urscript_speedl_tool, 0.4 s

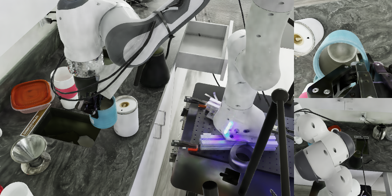R -148 595 540, 0 100 0, -40 0 -92, 9. Camera 830, 0 70 71, 100 0 0

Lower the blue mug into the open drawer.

speedl(in_tool([0.006, -0.125, -0.060, 0.00, 0.01, 0.15]), a=5)
rq_move(255)
